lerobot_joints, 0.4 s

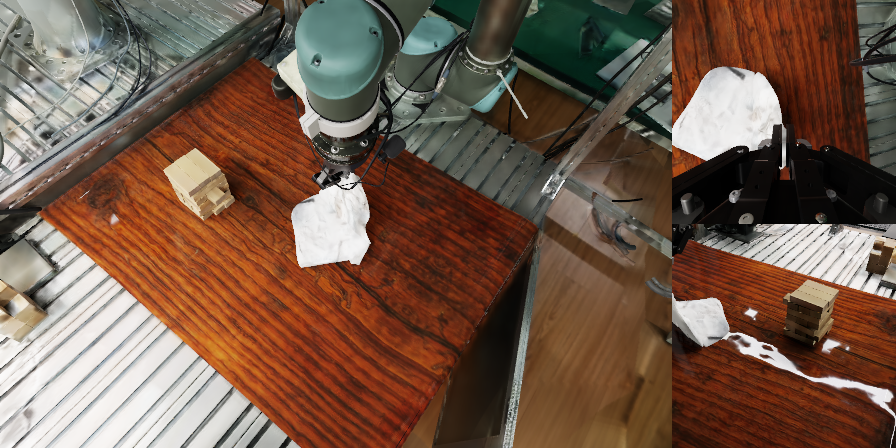R joints 3 -85 89 -75 -98 102, 404 87 156, -32 -14 -94, -94 16 29, 7. Camera 777 332 749, -41 -28 -87, -62 78 3
{"j1.pos": 3.1, "j2.pos": -84.6, "j3.pos": 88.6, "j4.pos": -74.8, "j5.pos": -97.8, "j6.pos": 101.9, "grip.pos": 8}

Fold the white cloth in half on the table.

{"j1.pos": 1.4, "j2.pos": -64.9, "j3.pos": 68.1, "j4.pos": -60.4, "j5.pos": -94.9, "j6.pos": 97.7, "grip.pos": 0}
